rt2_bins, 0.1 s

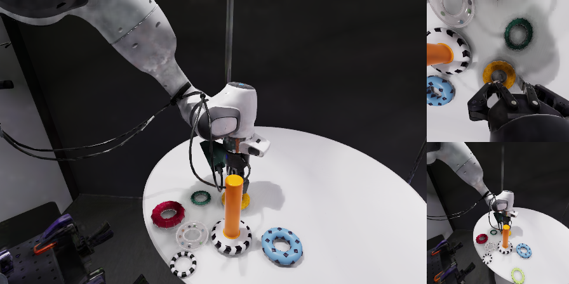R 627 -121 15, -1 0 -100, 47 88 0, 49. Camera 193 -486 503, 60 64 -48, 73 -68 0

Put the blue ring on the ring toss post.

0 128 128 129 128 128 128 114
